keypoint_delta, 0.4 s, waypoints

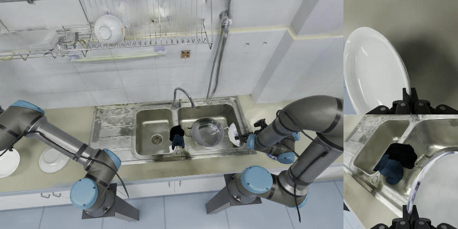R 389 1071 498, -72 65 25, 64 49 59, 5. L -1066 1168 469, -7 88 -48, 9 48 87, 5. Camera 1266, -1 85 53, 100 1 0

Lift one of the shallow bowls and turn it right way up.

R374492529541546436519529445 L505536525493481465492481476
